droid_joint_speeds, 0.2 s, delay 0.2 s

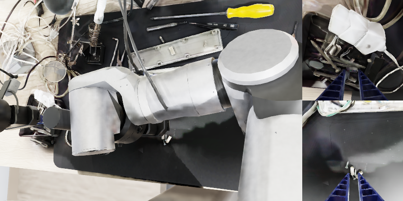R joints -66 -15 80 -102 -57 88 8, 179 42 45, 0 0 -100, 6 -100 0, 17. L joints -32 96 -74 -112 74 40 45, 190 422 32, 0 -1 -100, 18 -98 1, 25. Camera 179 -209 696, 10 38 -92, 3 -92 -38

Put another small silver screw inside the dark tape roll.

[0.00, -0.01, -0.01, -0.02, -0.01, 0.01, 0.01, 0.84, -0.03, 0.12, 0.03, -0.11, 0.08, 0.03, 0.03, 0.65]
